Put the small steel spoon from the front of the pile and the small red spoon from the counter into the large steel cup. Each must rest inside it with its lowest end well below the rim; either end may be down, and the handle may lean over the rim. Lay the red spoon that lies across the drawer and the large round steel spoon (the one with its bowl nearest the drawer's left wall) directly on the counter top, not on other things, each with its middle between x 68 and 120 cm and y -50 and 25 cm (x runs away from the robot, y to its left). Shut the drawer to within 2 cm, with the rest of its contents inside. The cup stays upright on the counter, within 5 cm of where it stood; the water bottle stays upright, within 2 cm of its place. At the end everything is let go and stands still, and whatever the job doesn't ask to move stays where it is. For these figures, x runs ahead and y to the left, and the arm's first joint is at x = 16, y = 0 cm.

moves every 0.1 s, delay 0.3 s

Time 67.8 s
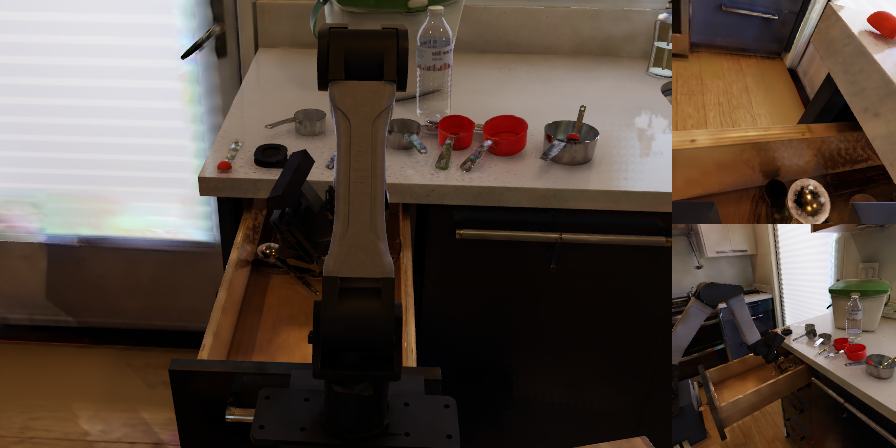C531 R477663498423544546534468588022

hold
hold
hold
hold
R491501506501500500500
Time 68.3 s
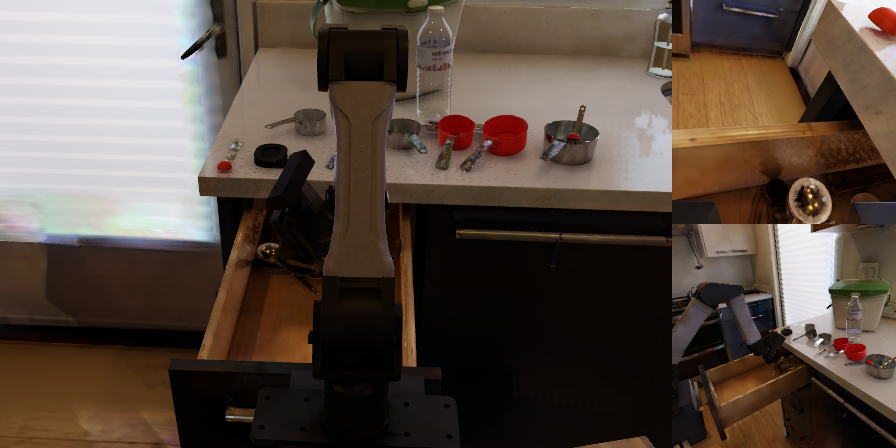C531 R477663498423545546534468589022

R483502512
R485501513
R483499515503501500500
R485497515503502500500
R487498517503503500500
R488498515503503500500
R492498512503503500500
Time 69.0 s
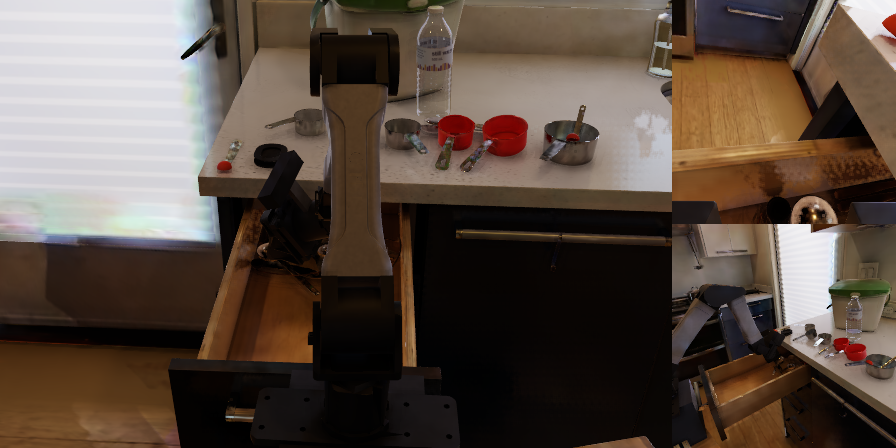C531 R472665500422544544532468589022

R496500511502503500500
R498501511502503500500
R498502512502503500500
R497503512
R496503511
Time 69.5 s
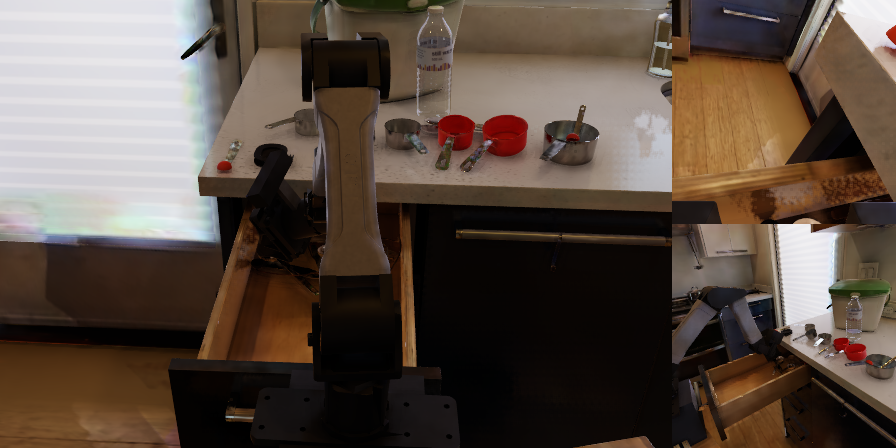C531 R468665504422544545533467589022

R496501509
R497499507
R498498506
R499498506
R499497505
